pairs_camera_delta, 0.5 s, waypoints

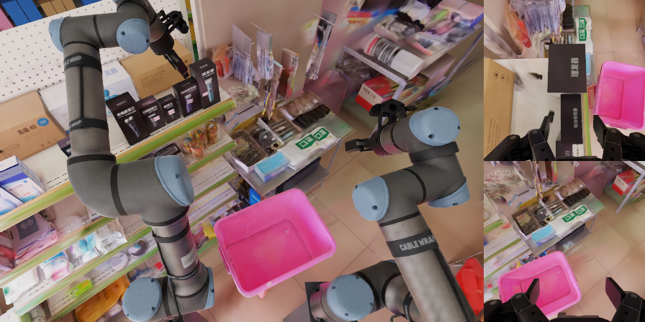R 369 -37 826, -1 10 99, 100 -1 1, 88. L -211 -315 949, 28 38 88, 59 66 -47, 63. Camera 788, -1 -57 -82

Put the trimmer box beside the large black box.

L: position x=+1 y=+42 z=+60 rotation rx=+0.5 ry=-0.2 rz=-0.5 grip=-1
